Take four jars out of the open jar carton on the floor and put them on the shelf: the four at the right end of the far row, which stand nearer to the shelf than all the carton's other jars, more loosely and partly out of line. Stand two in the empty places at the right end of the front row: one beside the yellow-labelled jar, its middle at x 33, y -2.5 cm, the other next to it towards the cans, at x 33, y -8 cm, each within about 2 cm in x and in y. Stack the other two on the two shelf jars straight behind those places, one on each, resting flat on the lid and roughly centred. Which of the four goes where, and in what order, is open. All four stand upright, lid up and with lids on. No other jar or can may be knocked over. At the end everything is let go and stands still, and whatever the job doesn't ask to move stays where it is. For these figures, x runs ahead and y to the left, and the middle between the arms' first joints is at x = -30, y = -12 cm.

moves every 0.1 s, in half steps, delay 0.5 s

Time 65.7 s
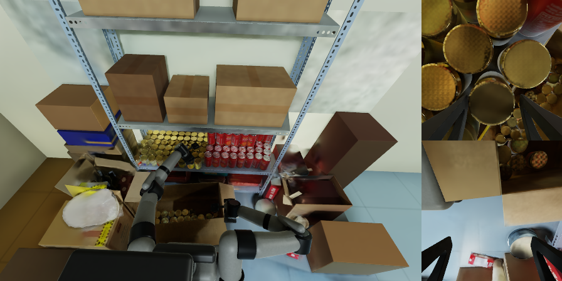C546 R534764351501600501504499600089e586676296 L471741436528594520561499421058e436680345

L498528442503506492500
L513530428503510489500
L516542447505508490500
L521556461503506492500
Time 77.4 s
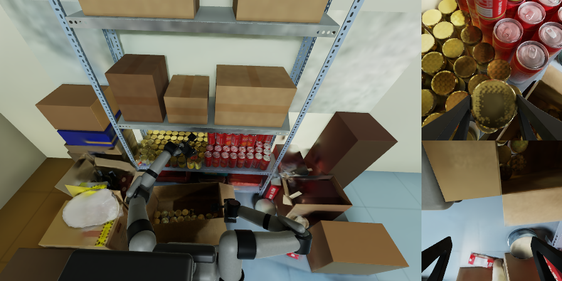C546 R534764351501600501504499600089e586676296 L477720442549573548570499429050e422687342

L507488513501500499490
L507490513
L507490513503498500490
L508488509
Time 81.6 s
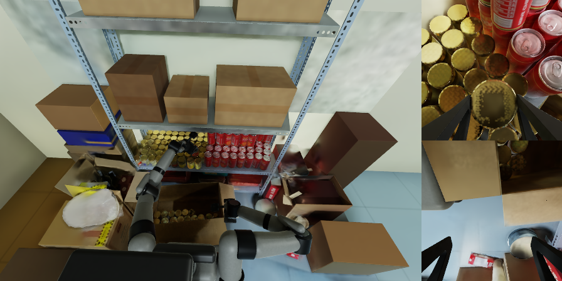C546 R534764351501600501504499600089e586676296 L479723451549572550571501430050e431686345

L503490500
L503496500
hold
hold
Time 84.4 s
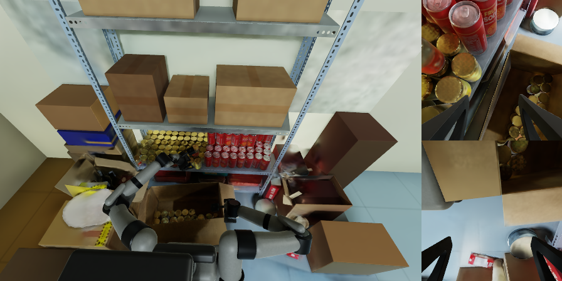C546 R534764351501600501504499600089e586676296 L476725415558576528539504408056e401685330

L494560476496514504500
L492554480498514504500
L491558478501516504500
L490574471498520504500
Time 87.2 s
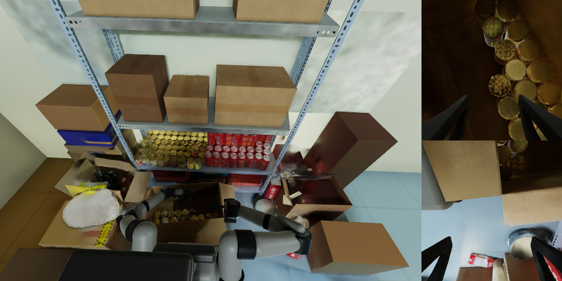C546 R534764351501600501504499600089e586676296 L471804385549586484465502406056e406715326

L508534488497504500500
L506528489
L504520496500504500500
L503518494
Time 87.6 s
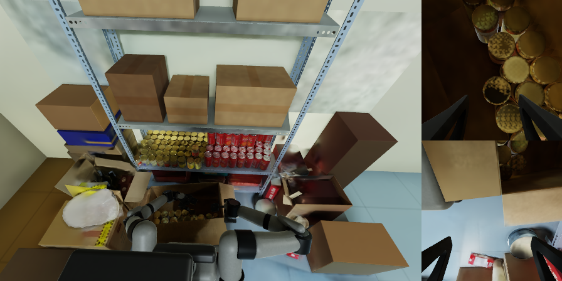C546 R534764351501600501504499600089e586676296 L472814383546587481461501408056e412721326

L502516493
L502514493
L502514496
L502514496500502500500
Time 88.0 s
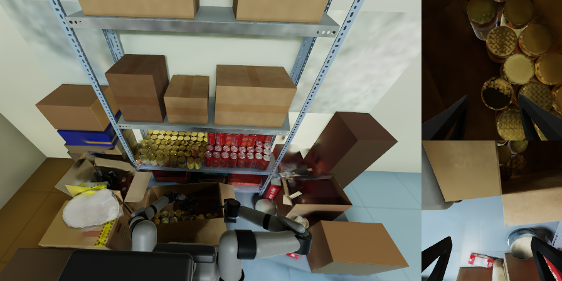C546 R534764351501600501504499600089e586676296 L473820382546587480459501409056e416724327

L502512496
L500508497
L500504497
L500504497
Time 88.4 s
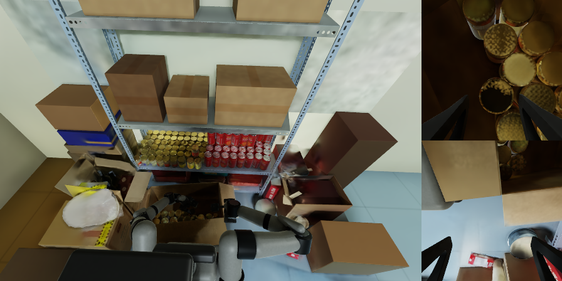C546 R534764351501600501504499600089e586676296 L473823382545587479458500409056e418725327

L500504497
L500504497
L500504497
L499502499
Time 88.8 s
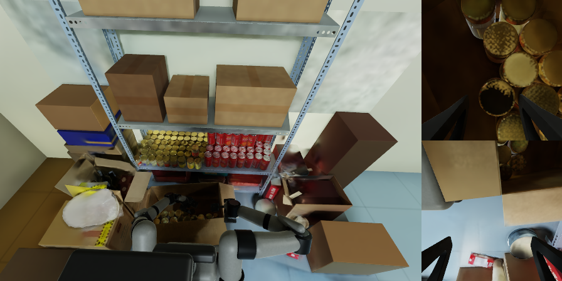C546 R534764351501600501504499600089e586676296 L473824382545587479457500410056e419726328

hold
hold
L500504500
L500508497
L502510496
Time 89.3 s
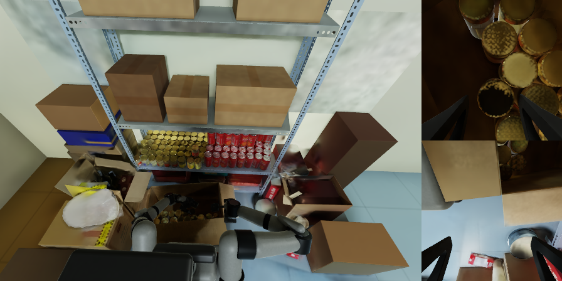C546 R534764351501600501504499600089e586676296 L473824381545587479457500410056e419726328

L503510497
L503508500
L503508500
L504510502
L503510500
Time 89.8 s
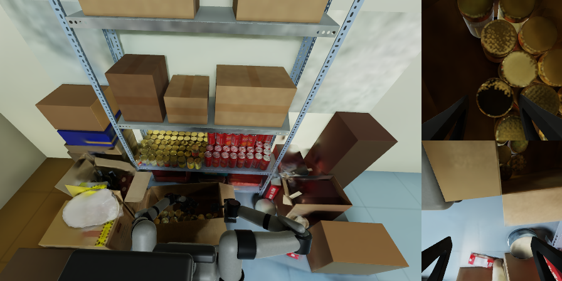C546 R534764351501600501504499600089e586676296 L473826381545587478457500410056e420727328

L503508500
L504508502
L503510503
L504510502
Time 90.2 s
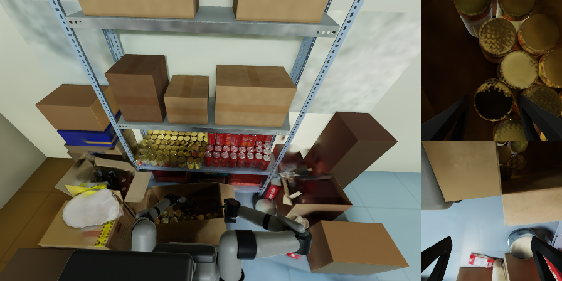C546 R534764351501600501504499600089e586676296 L473827381545587478457500410056e421728328

L504510499
L503510500
L503510500
L504508502
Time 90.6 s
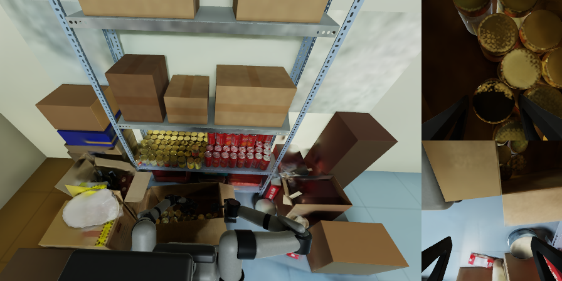C546 R534764351501600501504499600089e586676296 L473829381545587478457500410056e423729328

L504504502500500500474
L503500500500500500474
L503500500500500500481
L501500501500500500481
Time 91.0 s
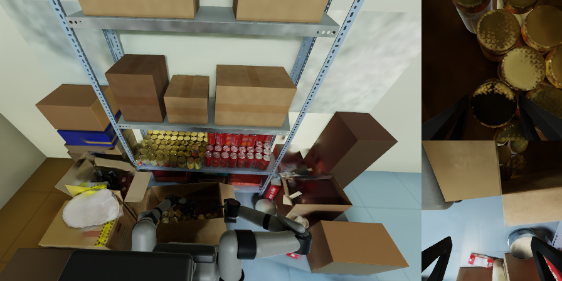C546 R534764351501600501504499600089e586676296 L473831381545587479457500410056e425729328

L501498501500500500481
hold
hold
hold
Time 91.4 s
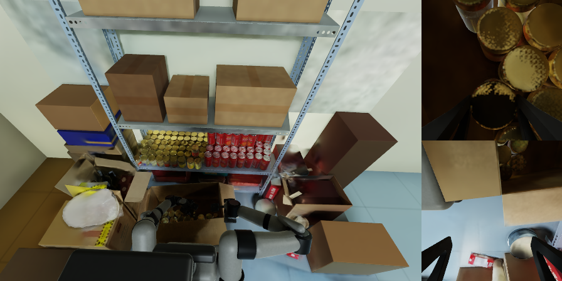C546 R534764351501600501504499600089e586676296 L473832381545587478457500410049e426729329

hold
L501494504
L504488510
L509466519
L512444530
L513414537503492497490
L504400537504484499490
L493388534503478500490
L482386536501470501490
L481378542503466500490
L483376543504466499490
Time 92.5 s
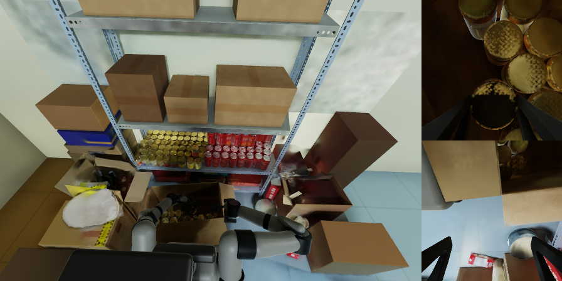C546 R534764351501600501504499600089e586676296 L477823384546586478459499409049e422726329

L477380543504464499490
L473382541504460499490
L473382539504460499490
L474378543504460499490
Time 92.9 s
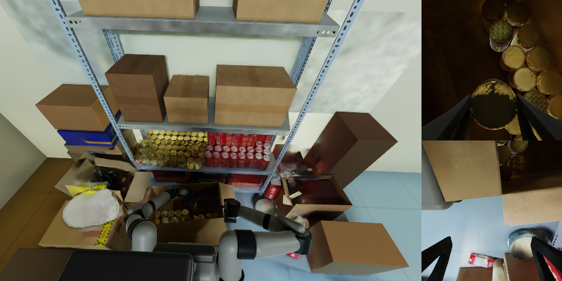C546 R534764351501600501504499600089e586676296 L477801389550586486476499403049e410715328

L474376546504460499490
L477378543504462499490
L479378542504462499490
L479378542504462499490
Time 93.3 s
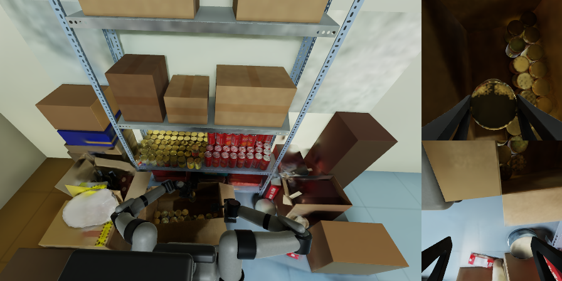C546 R534764351501600501504499600089e586676296 L474782394552585498499499400049e402705326

L479376539504462499490
L480378537503460497490e504480510
L481380542503462497490e515488519
L483384546504462499490
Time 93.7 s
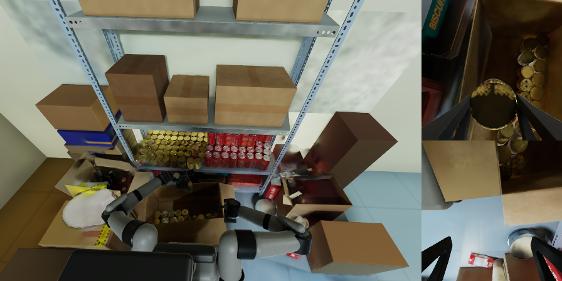C546 R534764351501600501504499600089e586676296 L469757403551585515530499405049e397695325

L500404562503466497490
L499416588503464497490
L508450588503474497490
L517472580503486497490e566456537
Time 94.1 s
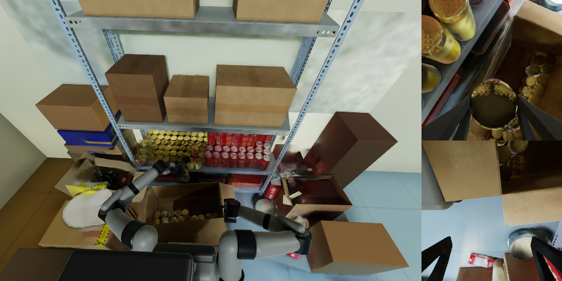C546 R534764351501600501504499600089e586676296 L462733411544584531556501417049e399689328

L520486572503492497490e563454529
L515484552503494497490
L517480545504496499490
L518486540
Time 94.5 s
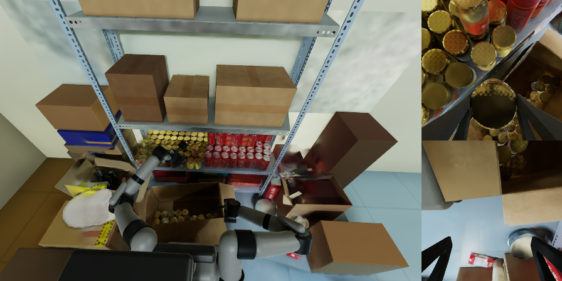C546 R534764351501600501504499600089e586676296 L460719425536584540574500433049e407686335

L514492539504498499490
L514492530
L515492525503498497490
L513486523
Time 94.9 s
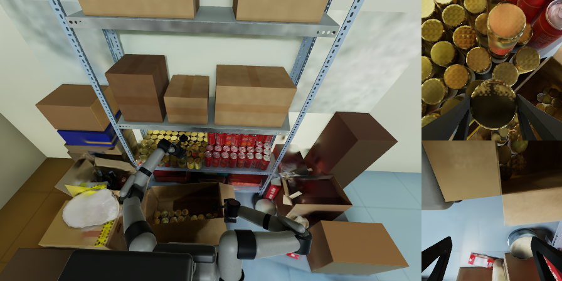C546 R534764351501600501504499600089e586676296 L461719436534584542578500438049e418681340

L511486520
L509486516
L509486513501500499490
L508486514
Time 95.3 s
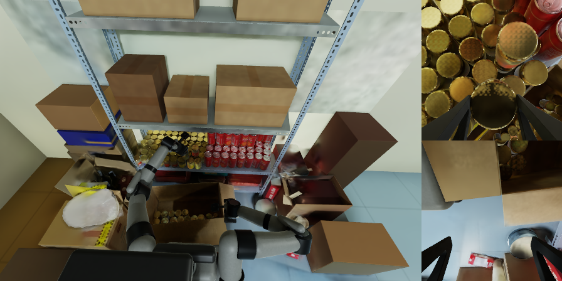C546 R534764351501600501504499600089e586676296 L462721442533584543580500440049e425678343

L511486515
L512486513
L510488507
L508488506
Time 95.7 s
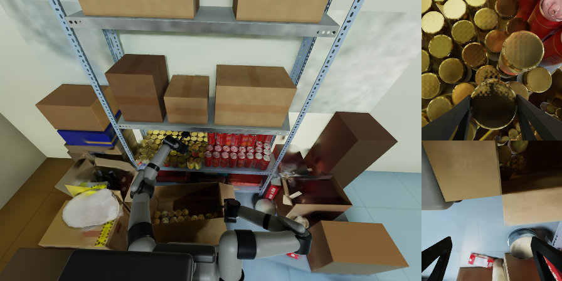C546 R534764351501600501504499600089e586676296 L462721445533584543580500440049e429677344

L507488505
L507488505
L506486503
L506486503
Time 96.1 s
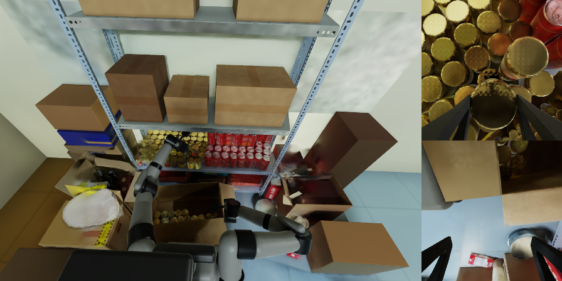C546 R534764351501600501504499600089e586676296 L463721447532584543580500441049e432675344

L503490503
L501496501
hold
hold
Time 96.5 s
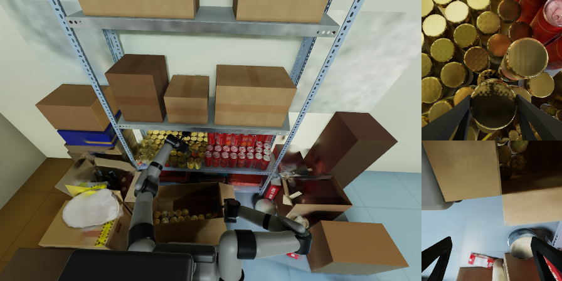C546 R534764351501600501504499600089e586676296 L463720447533584544580500440049e433675344

hold
L498502504500498500490
L500504508
L504504510
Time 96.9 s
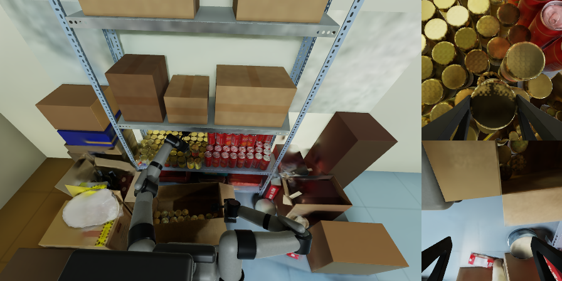C546 R534764351501600501504499600089e586676296 L464719447533583544580500440049e433675344

L507502507
L510500507
L508500509
L505502509
L507502507
L507504505
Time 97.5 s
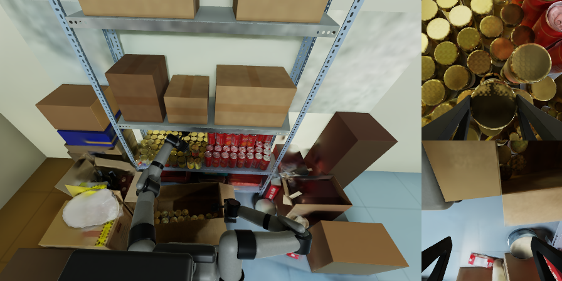C546 R534764351501600501504499600089e586676296 L463720449533583544581500441049e436674345

L508508503
L506510503
L504512502
L503514500
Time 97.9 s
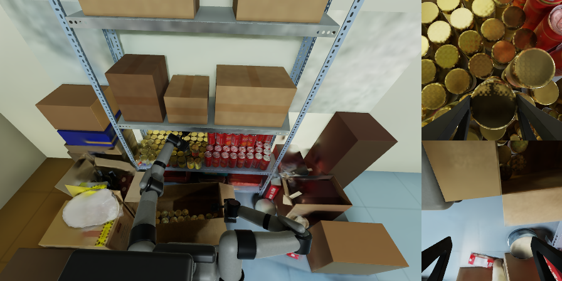C546 R534764351501600501504499600089e586676296 L463721451533583545581500441049e440673345

L503514500
L501514499
L501514499
L500514500
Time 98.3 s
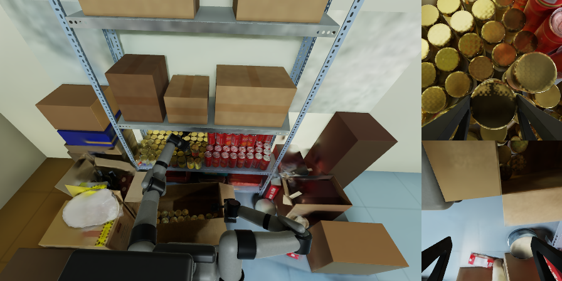C546 R534764351501600501504499600089e586676296 L464721452533583545581500441049e441673345

L500516500
L497514500
L499514499
L497514497
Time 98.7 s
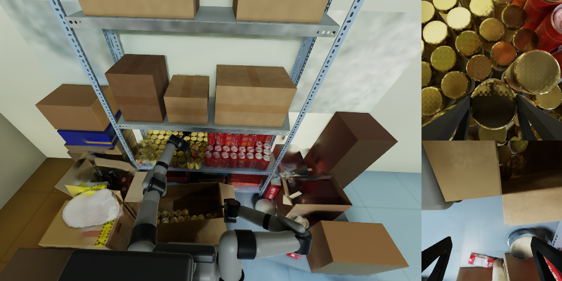C546 R534764351501600501504499600089e586676296 L465723451534583544580499440049e442674346

L497514497
L497514497
L497514497
L497514497
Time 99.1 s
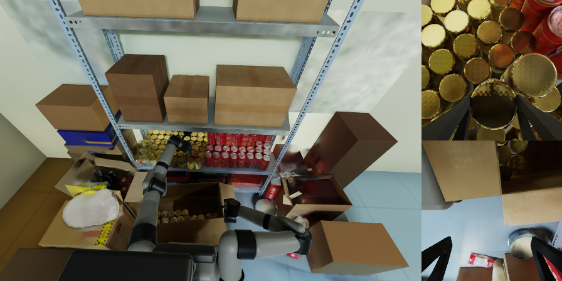C546 R534764351501600501504499600089e586676296 L466723452534583545580500440049e442674346

L497512497
L497510497
L497510497
L497510497500498500516
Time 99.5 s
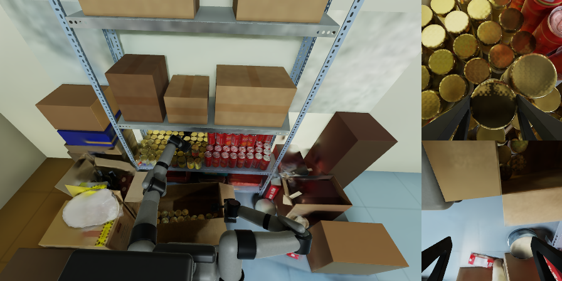C546 R534764351501600501504499600089e586676296 L466723452534582545580500440049e441674346

L497508497500498500516
L494510497497500500514
L499494501
L506486503
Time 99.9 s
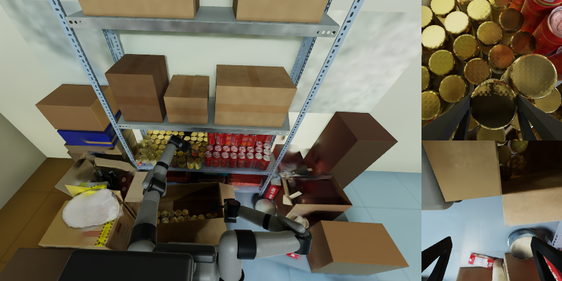C546 R534764351501600501504499600089e586676296 L466723452534582545580500440049e441674346

L510488502
L506494500
L496490498
L493482493
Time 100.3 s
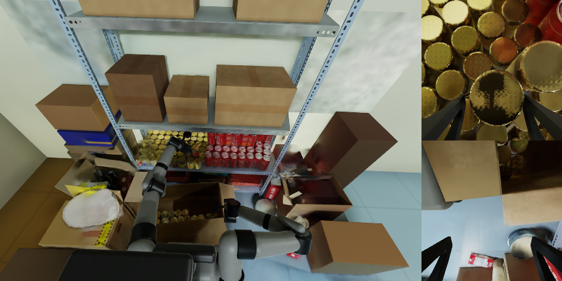C546 R534764351501600501504499600089e586676296 L463727451533584544581500441064e440676346

L488466487
L471456483
L457468466
L452486449
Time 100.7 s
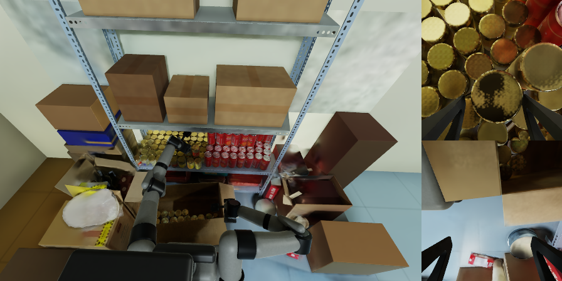C546 R534764351501600501504499600089e586676296 L465726451534583544580499440064e440675346

L452506463
L443518462497494503500
L451508447
L456502440
